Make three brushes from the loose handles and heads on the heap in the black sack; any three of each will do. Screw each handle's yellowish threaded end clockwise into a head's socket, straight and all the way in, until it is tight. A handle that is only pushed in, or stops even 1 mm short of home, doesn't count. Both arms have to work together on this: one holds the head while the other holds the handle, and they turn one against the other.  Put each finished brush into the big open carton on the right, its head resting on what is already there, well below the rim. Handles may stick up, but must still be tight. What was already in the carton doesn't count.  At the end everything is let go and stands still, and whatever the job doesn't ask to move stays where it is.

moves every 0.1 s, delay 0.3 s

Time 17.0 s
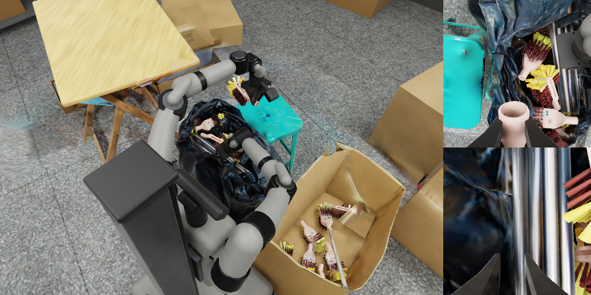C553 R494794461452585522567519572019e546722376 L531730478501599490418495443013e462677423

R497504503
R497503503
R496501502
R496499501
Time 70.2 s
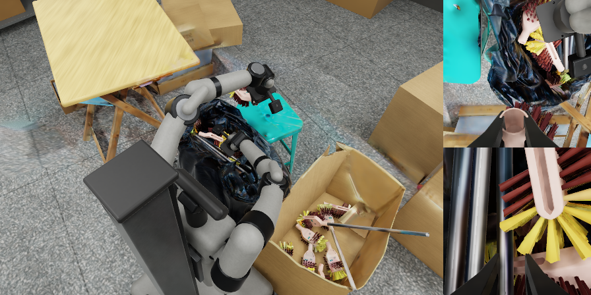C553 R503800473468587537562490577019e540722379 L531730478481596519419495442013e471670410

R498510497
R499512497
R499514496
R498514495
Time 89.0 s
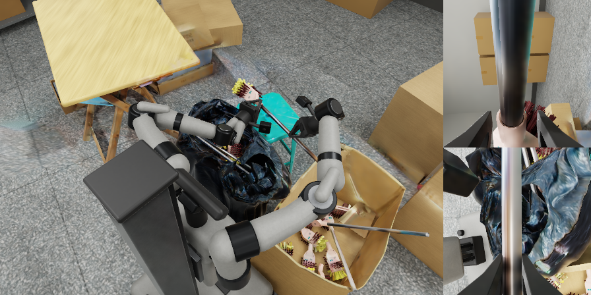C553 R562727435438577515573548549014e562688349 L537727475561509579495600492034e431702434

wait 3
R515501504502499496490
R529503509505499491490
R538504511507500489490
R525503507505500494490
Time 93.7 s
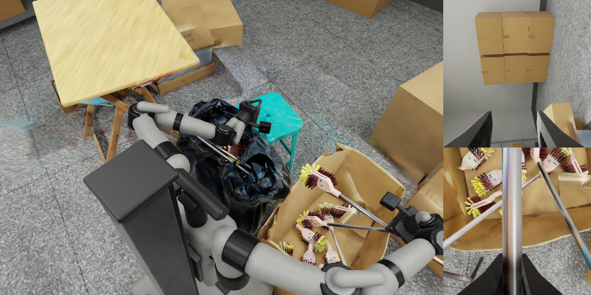C553 R631741353478593528571495570014e563686295 L537726475561509579495600493034e431702434

R509519474498500496490
R508526478498498494490
R508533475496498494490
R502541476493500494490
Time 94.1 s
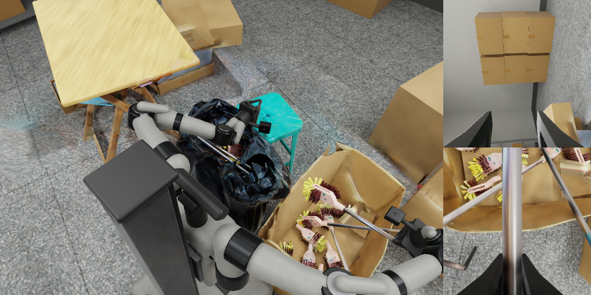C553 R635745344483594528568491573014e563687293 L537726475561509579495600493034e431702434

R497542486491500492490
R494541493490499491490
R497521497494499494490
R496519500495500495490
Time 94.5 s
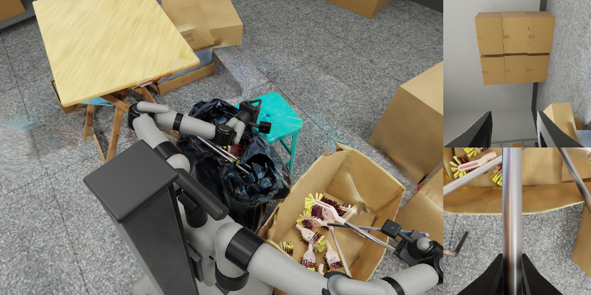C553 R638760337494598521565488575014e563689291 L537726475561509579495600493034e431702434

R494528502494501494490
R488539505492499494490
R491528502494499496490
R492525506495499496490
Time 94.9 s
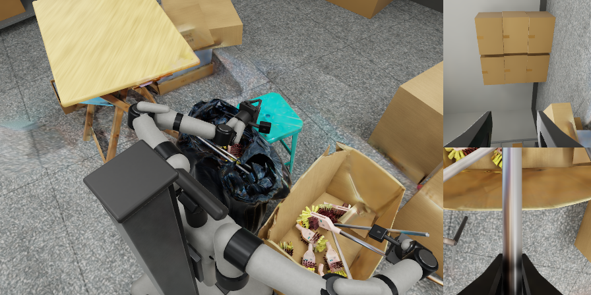C553 R637769339504599514564487575014e562689291 L537726475561509579495600493034e431702434

R492530506494500494490
R487539508492499494490
R488528506495498497490
R491527506495499497490
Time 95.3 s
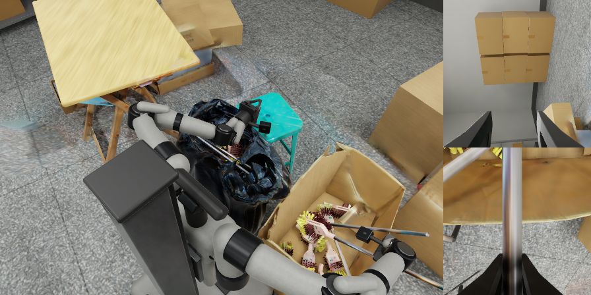C553 R635778340511599507564488576014e562689291 L537726475561509579495600493034e431702434

R491533504493500495490
R486541506492499494490
R485532507494497498490
R488524505497498500490
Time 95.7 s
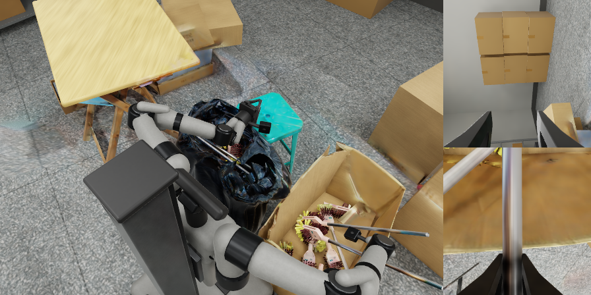C553 R632788344519598500564488576014e564691295 L537726475561509579495600493034e431702434

R490522504
R490525504
R486525507
R488520505
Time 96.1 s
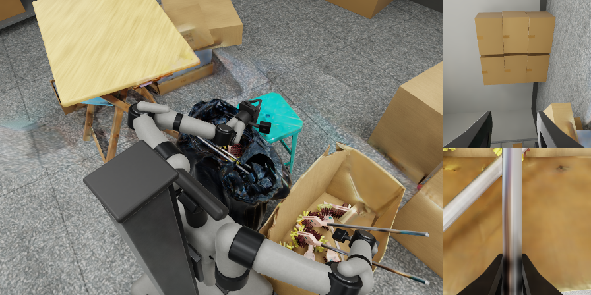C553 R628799347523597495562489577014e567695300 L537726475561509579495600493034e431702434

R492513501
R493512499
R493512500
R493512501
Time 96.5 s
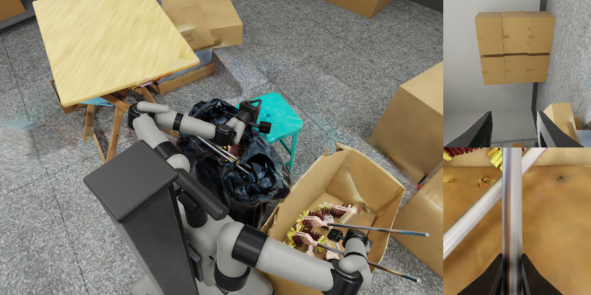C553 R626805350523597495562489578014e569698302 L537726475561509579495600493034e431702434

R493511500
R494510498
R494509498
R494509499
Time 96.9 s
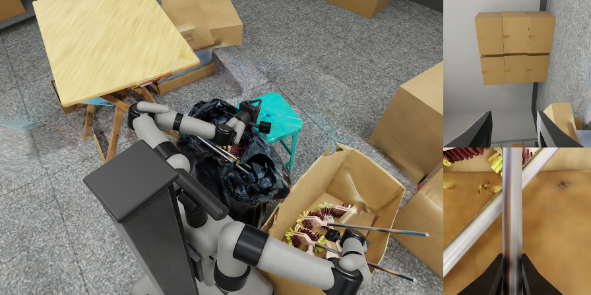C553 R625808351523597495562490578014e570699303 L537726475561509579495600493034e431702434

R494510500
R494509498
R496507497
R498504496
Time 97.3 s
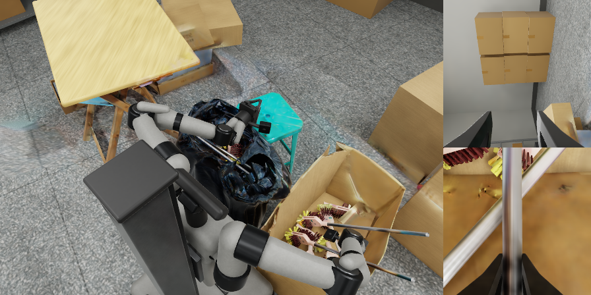C553 R624810351523597495562489578014e571700304 L537726475561509579495600493034e431702434

R497504496
R497504496
R498504496
R498503497
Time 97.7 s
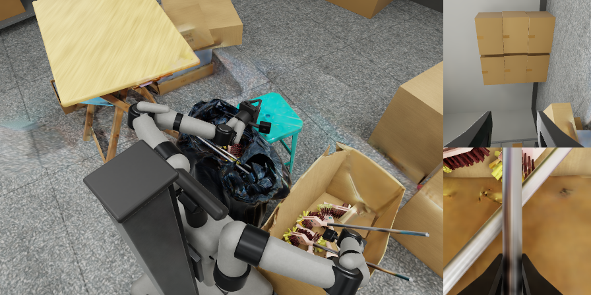C553 R623811352523597495562490578014e571701305 L537726475561509579495600493034e431702434

R498502498
hold
hold
R500501499500500500514
R500501499500500500507
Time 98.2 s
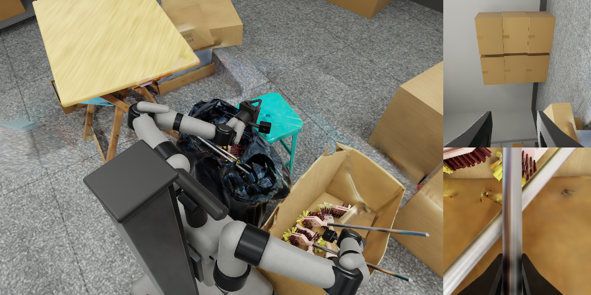C553 R623811351522597495562490578014e571701305 L537726475561509579495600493034e431702434

R500500499500500500505
hold
hold
hold
R493477503
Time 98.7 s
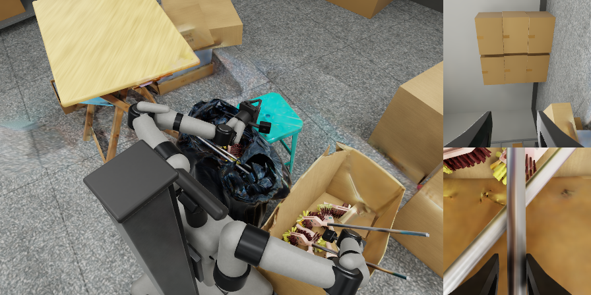C553 R623812352522597495562490578020e571701304 L537726475561509579495600493034e431702434

R488454505
R487438513503501503500
R491436518506502505500
R484441521507501508500
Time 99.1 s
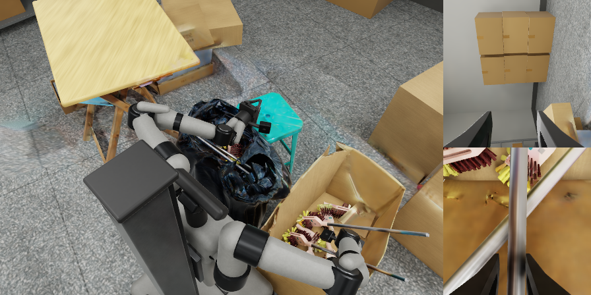C553 R618806352520598494561493579020e569697302 L537726475561509579495600493034e431702434

R481442523507500508500
R481442523507500508500
R482442523507500509500
R481443523507500509500
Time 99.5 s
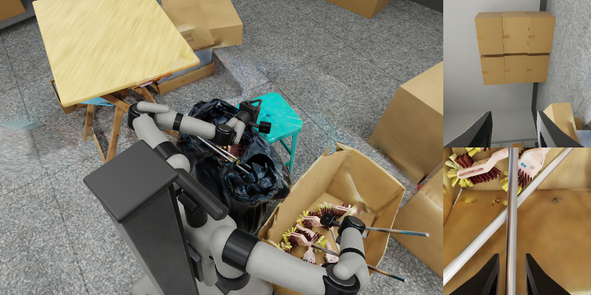C553 R613786358512599499563493577020e563688296 L537726475561509579495600493034e431702434

R480443523507500508500
R479444522507500508500
R479444522507500509500
R480444522507499509500
